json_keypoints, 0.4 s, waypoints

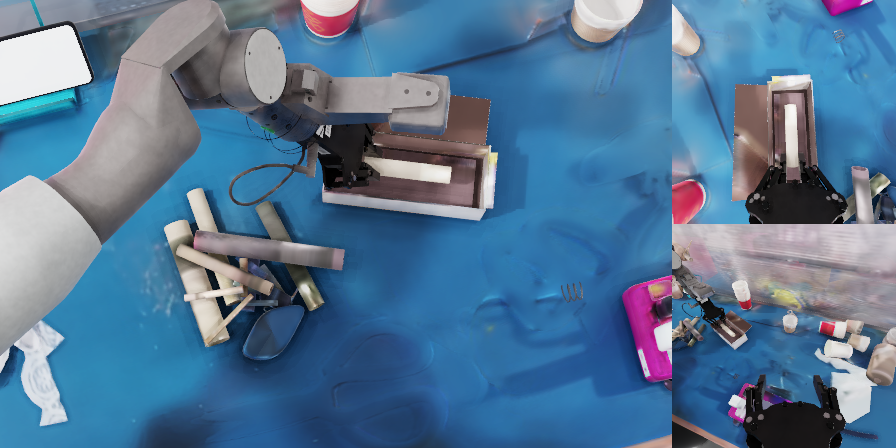R 265 -438 262, 76 32 -57, 38 -93 -1, 70. L 443 -52 44, -15 -46 -87, -95 30 1, 17. Camera 164 36 973, 23 -4 -97, -18 -98 0
{"right": {"points": [173.6, -475.7, 329.9, 247.7, -396.1, 262.1, 282.0, -479.5, 261.6]}, "left": {"points": [461.5, 3.3, 148.6, 425.8, -46.3, 43.7, 460.7, -57.5, 43.5]}}

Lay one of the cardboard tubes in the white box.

{"left": {"points": [462.1, 3.5, 143.2, 429.6, -46.9, 38.1, 458.3, -56.0, 38.0]}}
